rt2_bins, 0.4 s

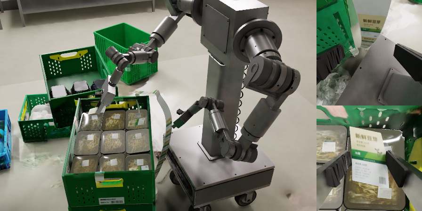R 632 -96 824, 47 -13 -87, -25 -97 2, 53. L 195 -33 663, 19 -58 -79, -85 -50 16, 76. Camera 869 1471 1905, -28 -77 -56, -94 34 0

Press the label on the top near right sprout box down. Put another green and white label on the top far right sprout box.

0 128 128 128 128 128 128 129 123 120 109 131 109 106 54
